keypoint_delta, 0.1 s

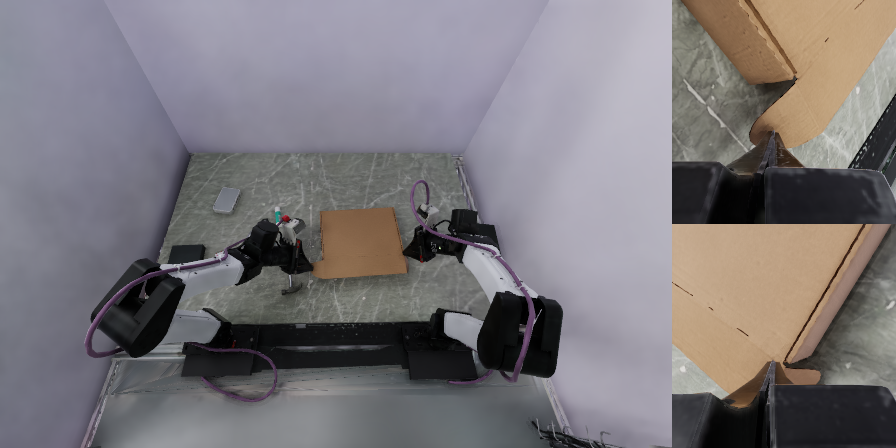R 235 768 369, -63 64 44, 75 38 54, 0. L -63 794 327, 77 57 30, 63 -58 -51, 0. Camera 855, 2 86 52, 100 -2 0

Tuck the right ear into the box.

R533491499485480500483484499 L505514505503499497503499498
